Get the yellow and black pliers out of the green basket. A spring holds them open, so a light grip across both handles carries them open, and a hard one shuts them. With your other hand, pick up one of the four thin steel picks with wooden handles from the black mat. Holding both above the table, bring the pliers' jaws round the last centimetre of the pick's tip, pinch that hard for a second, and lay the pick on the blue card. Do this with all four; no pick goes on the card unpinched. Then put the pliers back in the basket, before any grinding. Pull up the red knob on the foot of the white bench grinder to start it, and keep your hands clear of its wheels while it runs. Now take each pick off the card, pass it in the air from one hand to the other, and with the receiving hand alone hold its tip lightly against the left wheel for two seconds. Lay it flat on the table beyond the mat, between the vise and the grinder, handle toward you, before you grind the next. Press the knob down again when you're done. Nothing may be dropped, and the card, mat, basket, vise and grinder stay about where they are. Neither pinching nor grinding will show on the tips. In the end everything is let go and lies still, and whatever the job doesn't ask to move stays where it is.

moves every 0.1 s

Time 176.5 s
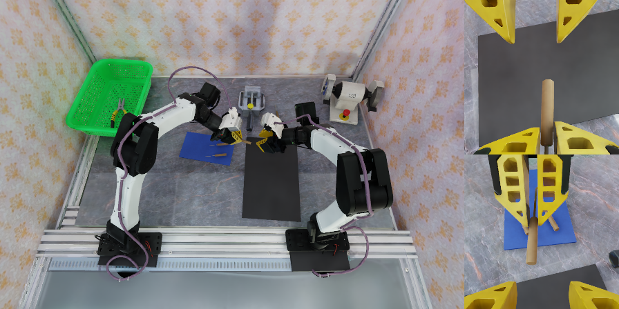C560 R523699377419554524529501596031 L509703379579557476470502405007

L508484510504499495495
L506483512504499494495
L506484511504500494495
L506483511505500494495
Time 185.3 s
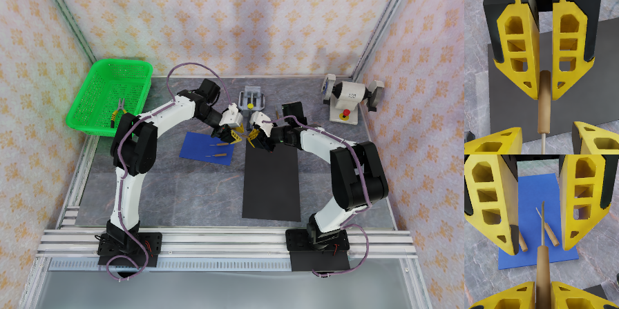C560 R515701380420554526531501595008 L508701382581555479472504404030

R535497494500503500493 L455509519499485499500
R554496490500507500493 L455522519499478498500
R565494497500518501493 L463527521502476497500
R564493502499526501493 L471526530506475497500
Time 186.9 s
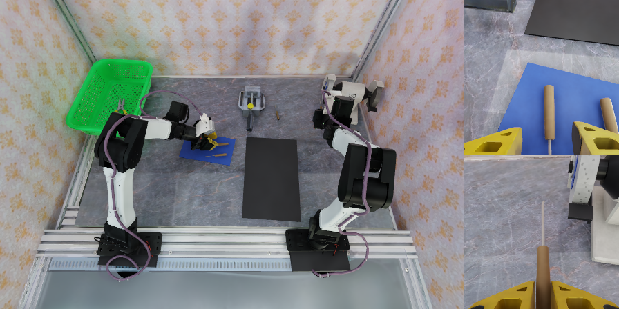C560 R585702409505558581600501493008 L485723392584554508510499400030

R531512519504517498493 L500501502
R523509514505511498493
R517496510506508498493
R515488508507506498493
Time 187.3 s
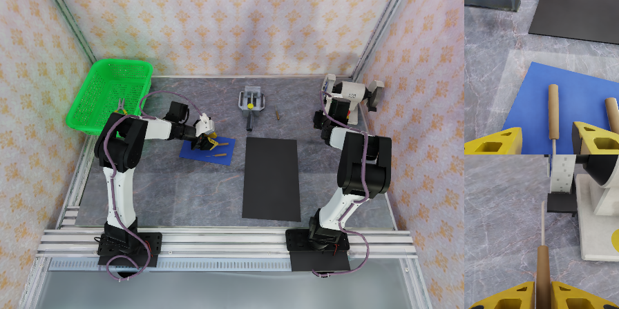C560 R588708412511559580599501485008 L485724392584554509511499401030

R513487506506505498493
R512489505505504498493
R512490504504504498493
R512491503504504498493
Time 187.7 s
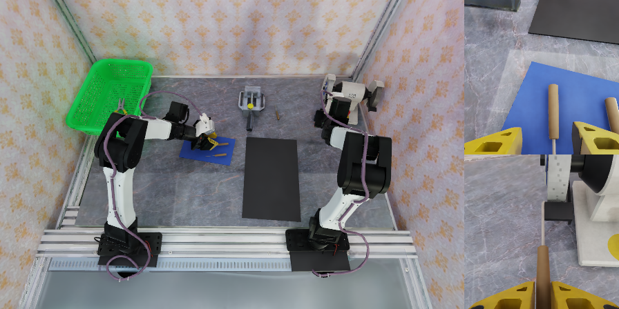C560 R589707413513557581599501484008 L485724392584554509511499401030

R510493502504504498493
R506495501503503499493
R502498500
R501500499
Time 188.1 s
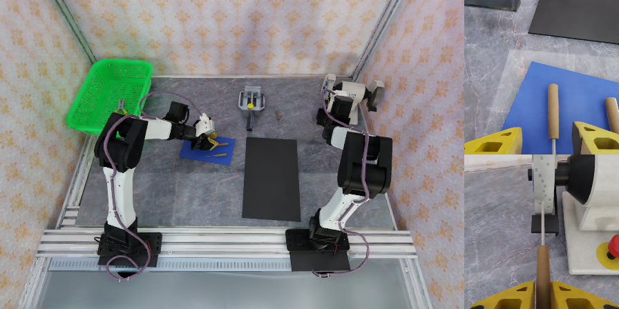C560 R592705414516554582598500481008 L485724392584554509511499401030

R500502498
R499502498
R499502498
R499502498
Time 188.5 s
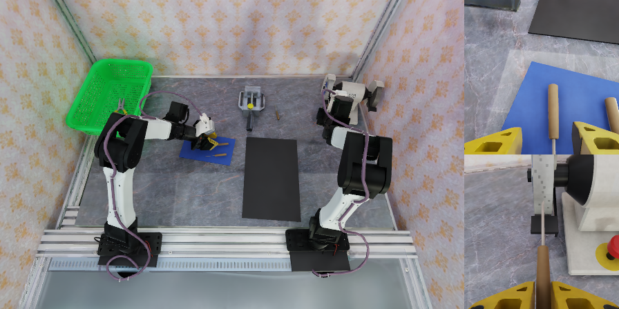C560 R592705414516554583598500481008 L485724392584554509511499401030

R499502498
R499502498
R499502498
R499502498
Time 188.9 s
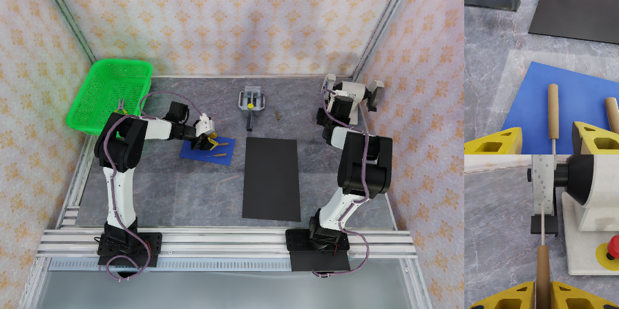C560 R592705414516554583598500481008 L485724392584554509511499401030

R499502498
R499502498
R499502498
R499502499
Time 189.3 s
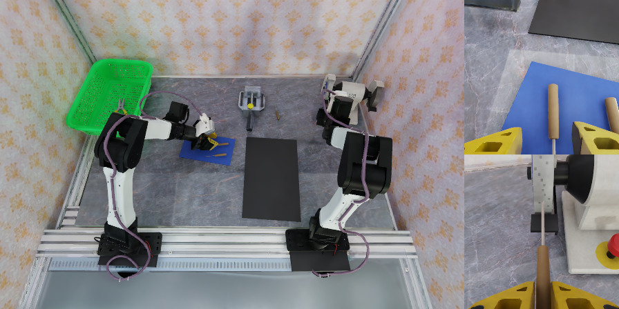C560 R592705413516554582598500481008 L485724392584554509511499401030

hold
hold
hold
hold
